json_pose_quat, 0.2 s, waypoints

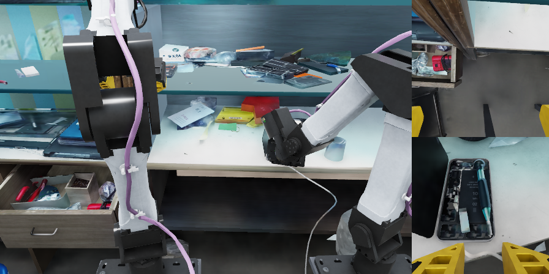R 357 -138 47, 79 -25 -56, -30 -96 1, 27. L 274 263 288, 45 -1 -89, 1 -100 1, 93. Camera -370 113 510, 88 -2 -48, -2 -100 0
{"right": {"position": [0.357, -0.138, 0.047], "rotation": [0.074, 0.875, -0.130, 0.461], "gripper": 0.027}, "left": {"position": [0.274, 0.263, 0.288], "rotation": [0.005, 0.973, 0.004, 0.232], "gripper": 0.093}}

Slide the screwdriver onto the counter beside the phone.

{"right": {"position": [0.391, -0.138, 0.048], "rotation": [0.047, 0.872, -0.085, 0.479]}}
